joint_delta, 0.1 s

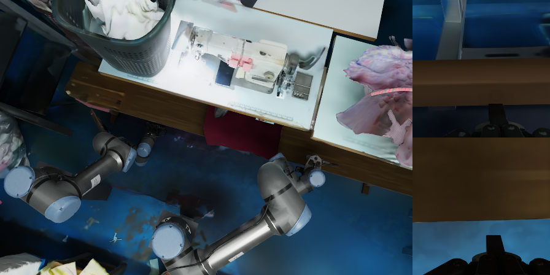R joints -127 -171 -76 -10 97 -41, 525 -809 409, 25 -4 -97, 6 -100 6, 1. L joints -102 -231 -32 45 104 -11, 560 98 140, 81 7 -59, 9 -100 0, 0. Camera 170 -370 2155, 19 7 -98, 36 -93 0

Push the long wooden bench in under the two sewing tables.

R504500510496500499499 L502493522490499502500
